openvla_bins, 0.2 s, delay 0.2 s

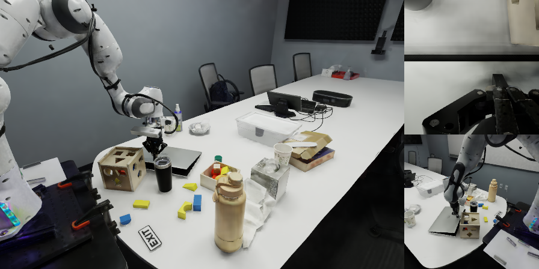R -230 118 1066, -3 95 30, -95 -12 29, 0. Camera 629, -2 -90 -44

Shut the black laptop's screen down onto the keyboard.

128 130 129 127 127 128 0
